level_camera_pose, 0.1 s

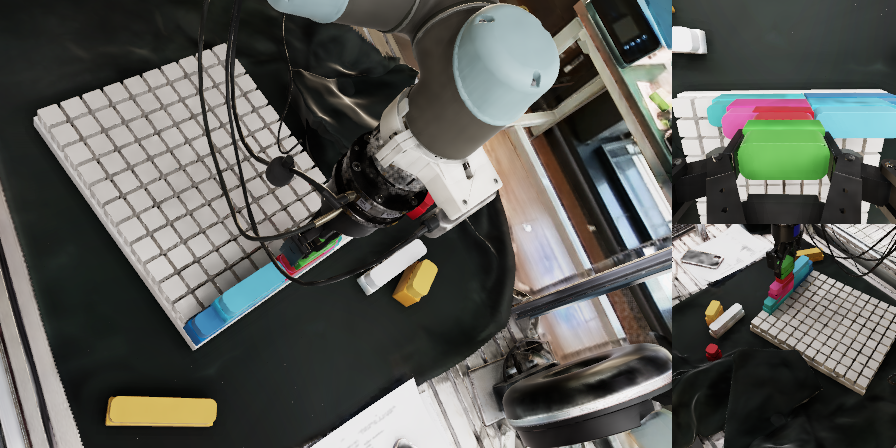R 243 617 275, 0 100 -1, -76 -1 -64, 63. Camera 768, 37 83 42, 91 -41 0
R561654319500600499424499436063

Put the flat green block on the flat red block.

R561656319500600499424499435023
